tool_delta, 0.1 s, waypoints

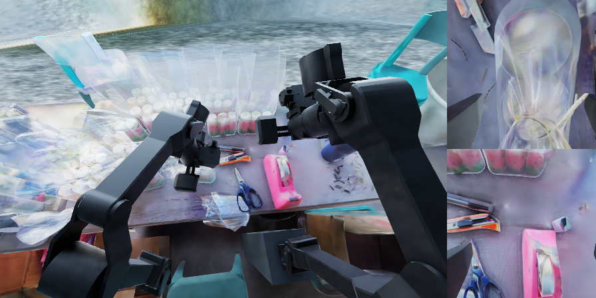R 165 383 241, -4 91 41, 99 -1 11, 86. L -93 528 197, 1 100 1, -10 1 -100, 69. Camera 635, 0 89 45, 100 0 0

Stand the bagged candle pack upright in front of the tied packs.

R489496502500491499501 L500500511499499500501
